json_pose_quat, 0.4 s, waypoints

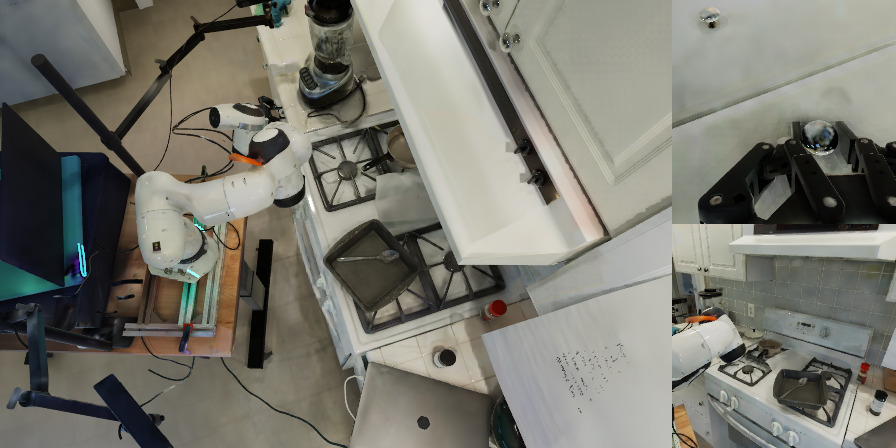R 218 605 -139, 52 51 -69, -29 86 42, 33. Camera 457 -399 1404, -1 34 -94, 100 2 0
{"arm": {"position": [0.218, 0.605, -0.139], "rotation": [0.304, -0.076, 0.915, 0.255], "gripper": 0.033}}

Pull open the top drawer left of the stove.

{"arm": {"position": [0.130, 0.575, -0.138], "rotation": [0.295, -0.079, 0.917, 0.257], "gripper": 0.000}}
